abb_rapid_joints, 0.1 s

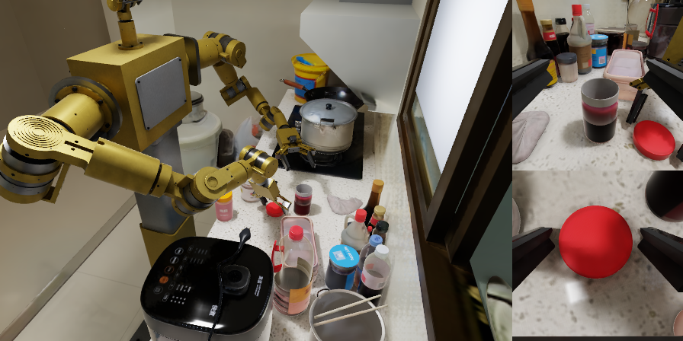R joints -34 102 22 -46 50 58 -8, 356 151 13, 12 46 -88, 97 -24 1, 84. L joints 98 53 -62 -93 30 -19 -54, 429 224 170, 53 -83 -17, -85 -53 -1, 89. Camera 626 -814 873, -28 78 -56, 94 34 0
T_ROB_R: MoveAbsJ [-33.8,102.5,21.8,-45.8,49.9,58.5,-8.4], vmax, fine, tool0;
T_ROB_R: g_MoveTo 84.3;
T_ROB_L: MoveAbsJ [98.2,52.6,-62.3,-92.8,29.7,-19.3,-54.0], vmax, fine, tool0;
T_ROB_L: g_MoveTo 89.0;

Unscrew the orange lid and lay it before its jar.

T_ROB_R: MoveAbsJ [-33.6,102.3,21.8,-46.2,49.9,58.7,-8.2], vmax, fine, tool0;
T_ROB_R: g_MoveTo 86.0;
T_ROB_L: MoveAbsJ [98.0,52.0,-61.6,-93.3,29.9,-18.6,-54.6], vmax, fine, tool0;
T_ROB_L: g_MoveTo 91.0;
